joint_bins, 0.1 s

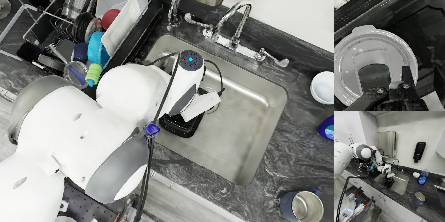R joints -15 45 5 -111 -6 154 -70, 581 -101 -61, -3 2 -100, -88 48 3, 26. Camera 255 -222 943, 26 15 -95, 48 -88 0

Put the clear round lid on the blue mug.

128 128 128 128 128 128 128 76
